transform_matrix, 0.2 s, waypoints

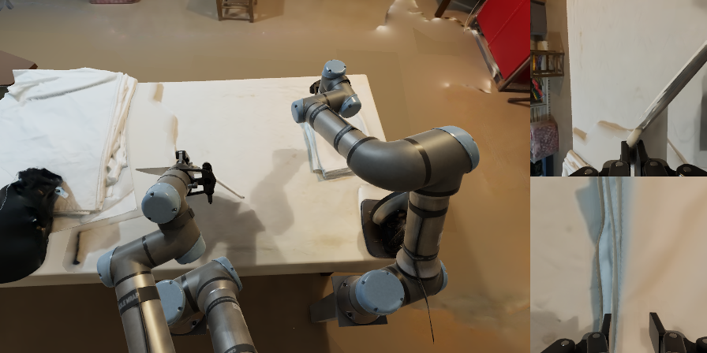R 681 -241 99, 1 0 -100, 11 -99 0, 37. L 378 240 317, 71 2 -70, -70 -2 -71, 9. Camera -87 34 1096, 47 -3 -88, -5 -100 1
right matrix: 0.994 0.112 0.006 0.681 0.112 -0.994 -0.004 -0.241 0.005 0.005 -1.000 0.099; gripper: 0.037
left matrix: 0.025 -0.699 0.714 0.378 -1.000 -0.018 0.017 0.240 0.001 -0.714 -0.700 0.317; gripper: 0.009

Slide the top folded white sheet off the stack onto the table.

right matrix: 0.993 0.116 0.000 0.690 0.116 -0.993 -0.004 -0.236 -0.001 0.004 -1.000 0.063; gripper: 0.036
left matrix: 0.024 -0.700 0.714 0.378 -1.000 -0.017 0.016 0.240 0.001 -0.714 -0.700 0.317; gripper: 0.000
